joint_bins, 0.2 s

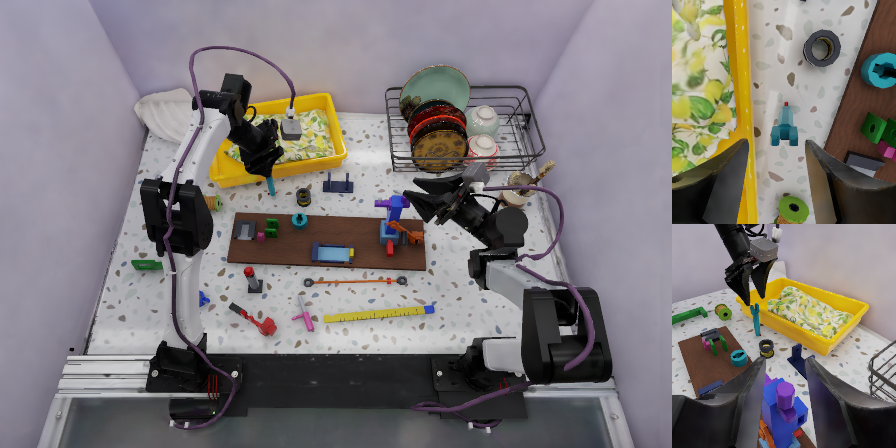R joints 1 77 24 70 -50 14, 331 -158 245, 59 78 20, 80 -60 -1, 32. L joints -10 131 127 -70 28 64, 478 171 126, 16 -50 -85, -97 -23 -4, 46. Camera -159 8 966, 49 -1 -87, 0 -100 1

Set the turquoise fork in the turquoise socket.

128 128 128 128 128 128 98 127 127 123 132 128 128 138
